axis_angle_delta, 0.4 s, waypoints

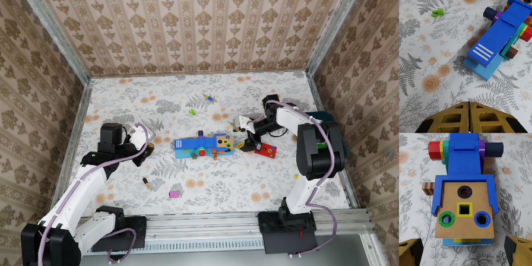R 312 -150 94, -2 77 -63, 100 3 1, 71. L 261 179 150, 50 -56 -67, -75 -67 0, 0. Camera -138 -9 939, 49 1 -87, -3 -100 -2

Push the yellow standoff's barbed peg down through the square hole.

right position: -2.5 -2.5 0.9; rotation: -0.20 0.93 0.31 3.4; gripper: 4.4
left position: 0.0 0.0 0.0
